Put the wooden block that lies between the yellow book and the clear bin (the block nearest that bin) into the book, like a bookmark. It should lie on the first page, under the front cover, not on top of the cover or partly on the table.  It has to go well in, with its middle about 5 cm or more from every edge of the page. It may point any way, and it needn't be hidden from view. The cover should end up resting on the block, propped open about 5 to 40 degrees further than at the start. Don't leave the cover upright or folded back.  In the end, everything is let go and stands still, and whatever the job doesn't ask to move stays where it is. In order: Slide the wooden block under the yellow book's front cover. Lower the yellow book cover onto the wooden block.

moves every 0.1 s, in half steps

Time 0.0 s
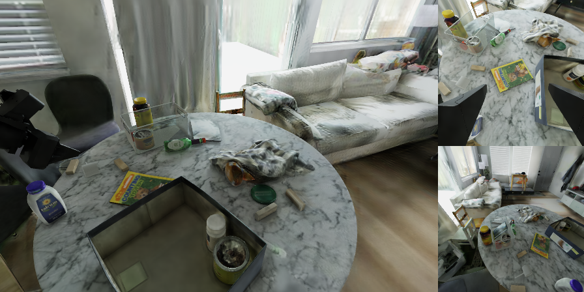C535 R415569349543568559583497444087

R501500504
R502504520497494501500
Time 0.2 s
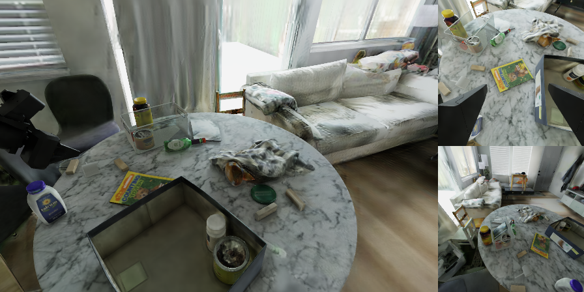C535 R415569350542569559583497444086

R502508540494486500500
R504510560489480501500
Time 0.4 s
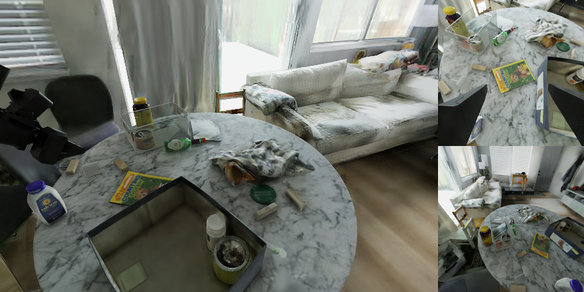C535 R415570354539571559585496448086

R503518578489474503500
R504528594487470502500
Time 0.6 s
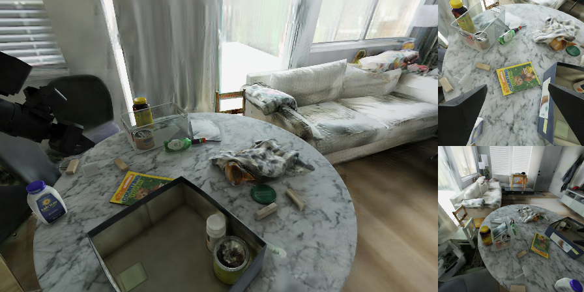C535 R416572360535573559589495454086

R501540603485466502500
R497552612485464502500
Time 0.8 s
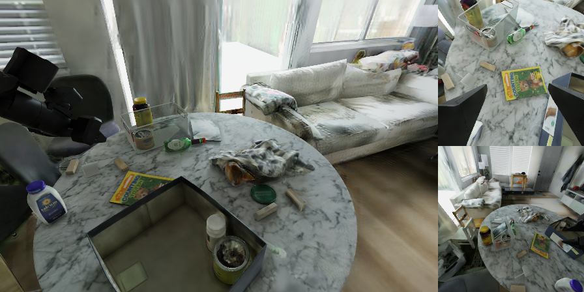C535 R416578373525577559595494468086

R491566617486462504500
R486580617486460504500
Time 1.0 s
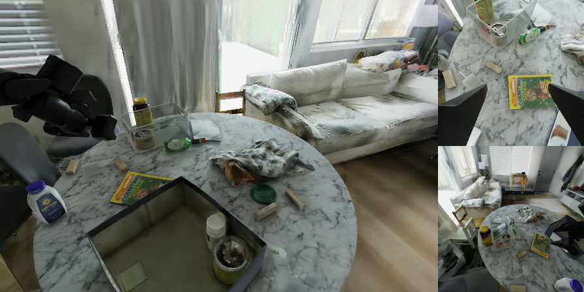C535 R415585385515581557598495481086

R479590615488460505500
R473598607488460505500
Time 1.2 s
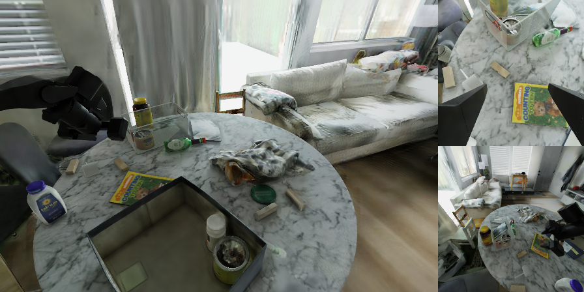C535 R412595396506583555600496495086

R470602597489462503500
R467604584491464503500
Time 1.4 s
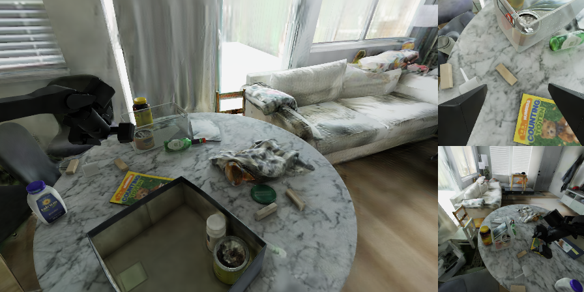C535 R410603403499585553600498505086

R465600571492468504500
R466590556494472505500
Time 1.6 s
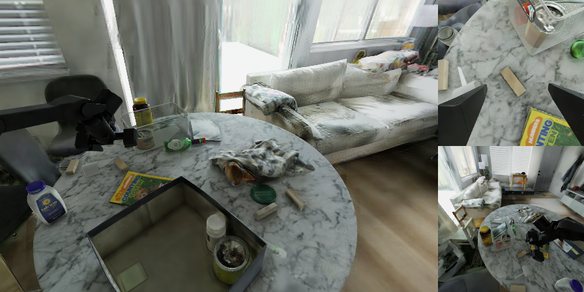C535 R406614410492586550598500517086

R470576543494478505500
R476556530497482503500
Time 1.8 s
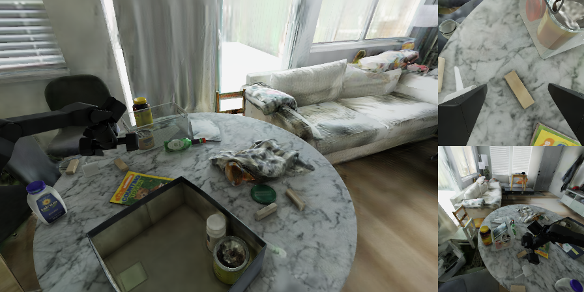C535 R402624415485587546596502526086

R485534516499490502500
R494512506
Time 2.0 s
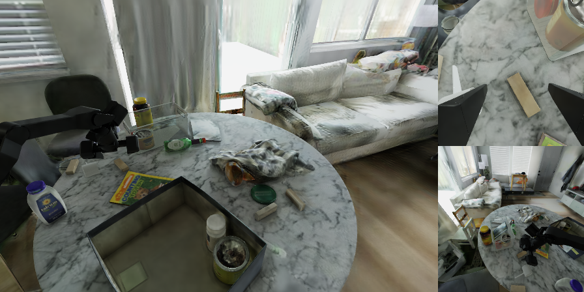C535 R401627416483587545596503529086

hold
hold
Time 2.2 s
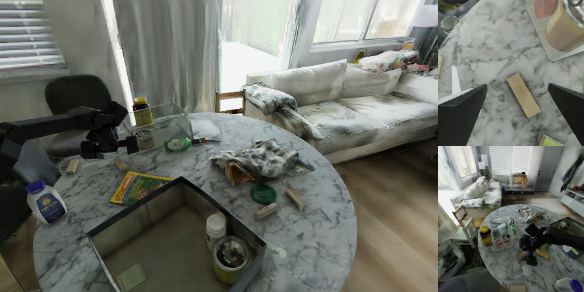C535 R401627416483587546596503529086

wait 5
R499508504500500500494
R499514510500500500494
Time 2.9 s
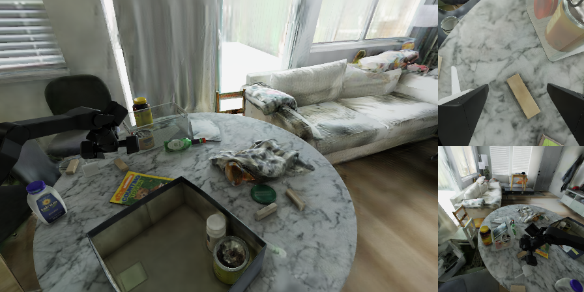C535 R401627416483587546596503529082

R498520512500500500488
R499522510500500500488
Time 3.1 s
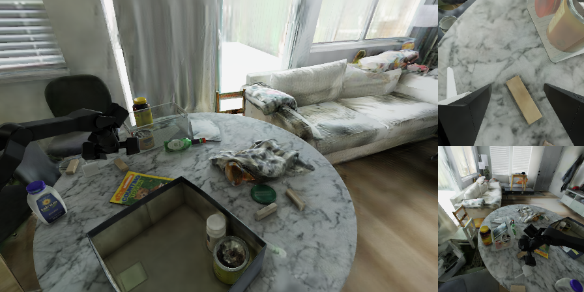C535 R401630417483587546596503529068

R500524506500500500488
R499524504
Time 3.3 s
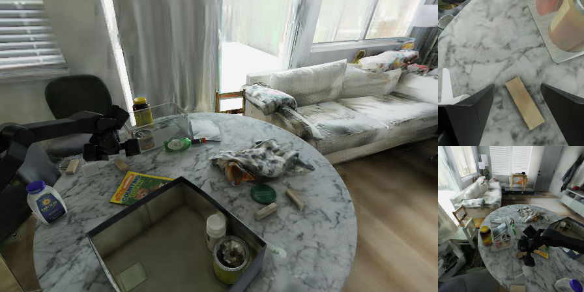C535 R400632418483587546595503530061

R499524502
R499524502
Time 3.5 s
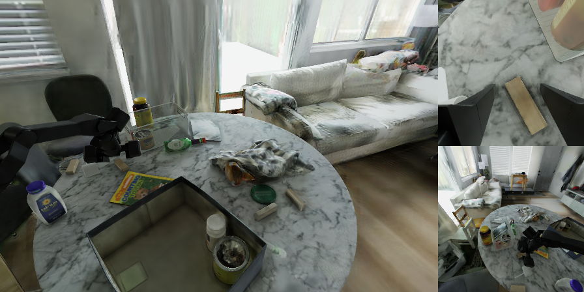C535 R400634418483587546595503530062

R499514502498500499488
R500506500498500499494
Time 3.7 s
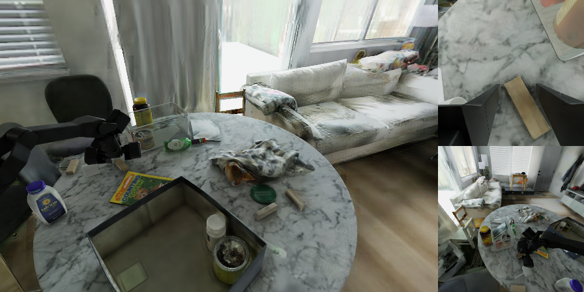C535 R400635418483587546595503530050

R500502500500500500488
R500502500500500500488
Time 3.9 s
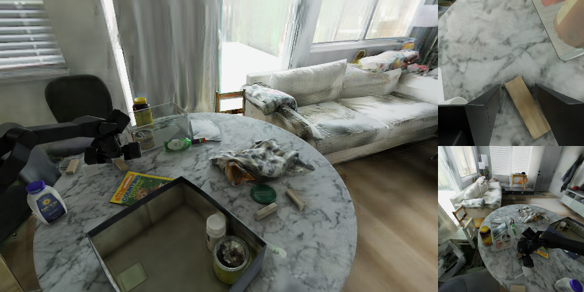C535 R400636418483587546595503530039

R502502501500500500488
R500498500500500500488
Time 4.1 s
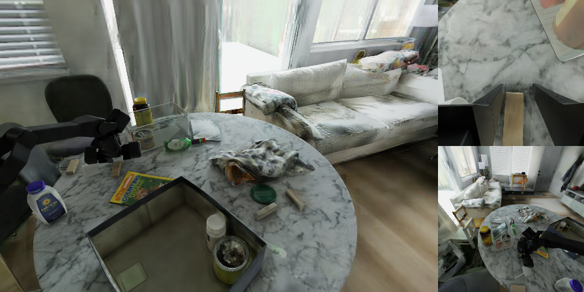C535 R400635419483587546595503530032

R501502498500500500488
R498502499500500500488
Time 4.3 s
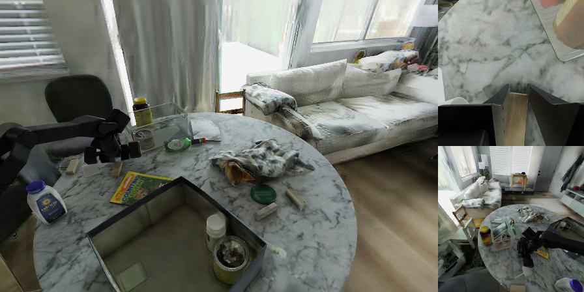C535 R400635418483587546595503530023

R500502500500500500494
R501502498500500500488
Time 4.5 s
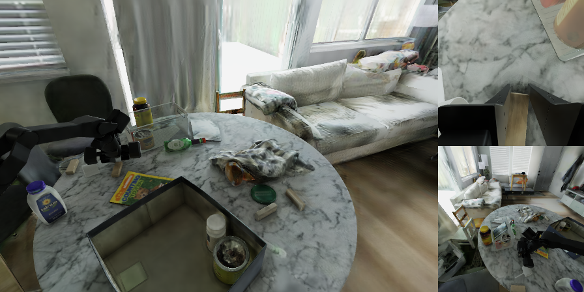C535 R400635418483587546595503530021

R500500500500500500489
R500500500500500500494
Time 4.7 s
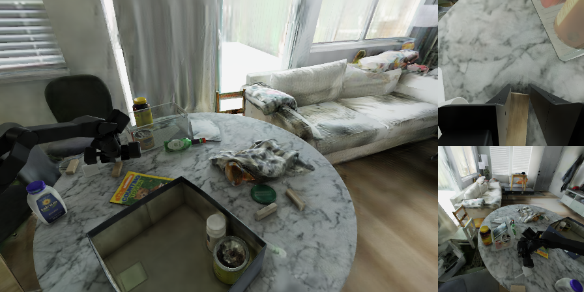C535 R400635418483587546595503530020

R499500502500500500489
R500500500500500500494
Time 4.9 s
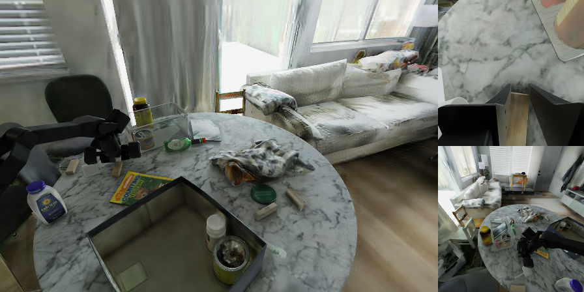C535 R400635418483587546595503530020

R502498501500500500494
R501488496500500500494
